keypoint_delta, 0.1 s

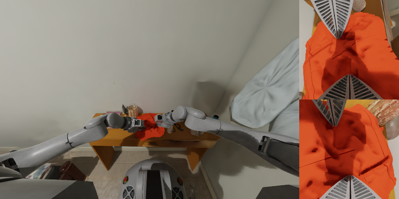R 66 567 506, -35 80 49, 1 -52 85, 0. L -50 563 471, 45 74 50, 0 56 -83, 0. Base. Camera 626, 0 54 84, 100 0 0

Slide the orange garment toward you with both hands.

R498501491499499502499498502 L494502496500498503500498503 B500500500
